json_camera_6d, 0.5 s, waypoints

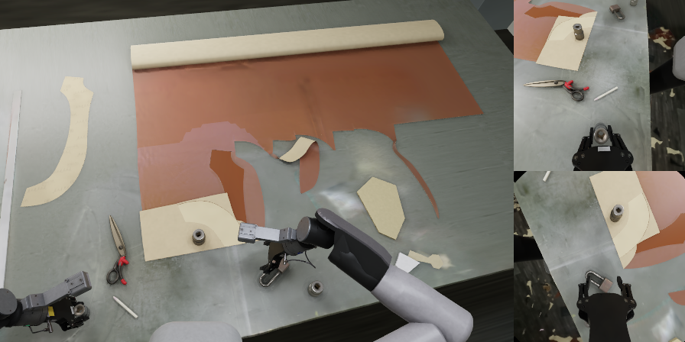R 26 238 1124, -41 38 83, 17 -86 48, 65. L -464 371 1054, 29 31 90, 45 79 -42, 35. Camera 1191, 10 -51 -85
{"right": {"position": [0.026, 0.238, 1.124], "rotation": [-0.897, -0.334, -0.290, 0.165, -0.861, 0.482], "gripper": 0.065}, "left": {"position": [-0.464, 0.371, 1.054], "rotation": [0.846, -0.525, -0.092, 0.445, 0.791, -0.420], "gripper": 0.035}}

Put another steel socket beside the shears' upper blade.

{"right": {"position": [0.164, 0.302, 1.114], "rotation": [-0.799, -0.532, -0.282, 0.357, -0.796, 0.489], "gripper": 0.066}, "left": {"position": [-0.464, 0.371, 1.054], "rotation": [0.847, -0.523, -0.095, 0.441, 0.792, -0.422], "gripper": 0.022}}
